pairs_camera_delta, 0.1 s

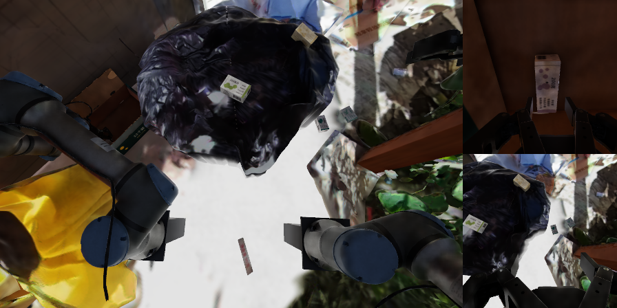R 381 -179 396, 4 -19 98, 100 5 -3, 88. L -699 -52 1200, 25 46 85, 65 -73 20, 49. Camera 1183, -2 -28 -96

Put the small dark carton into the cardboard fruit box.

L: position x=+5 y=-17 z=-65 rotation rx=+1.6 ry=+1.9 rz=+8.3 grip=-1
